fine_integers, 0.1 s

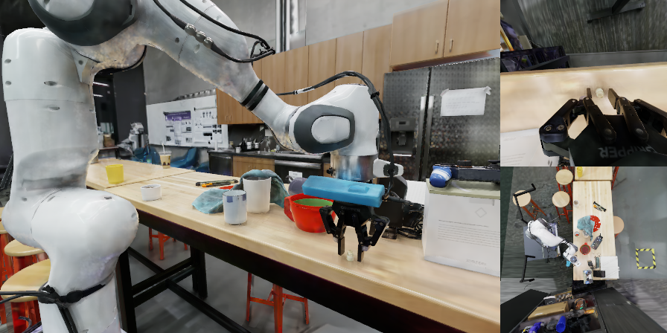R 337 -407 18, 0 -1 -100, 24 97 0, 38. Camera -186 -469 288, 85 50 -16, 50 -87 -4
33665,-40698,1790,3815,31156,-77,3789

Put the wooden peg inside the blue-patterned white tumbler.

33666,-40697,1790,3818,31154,-75,0
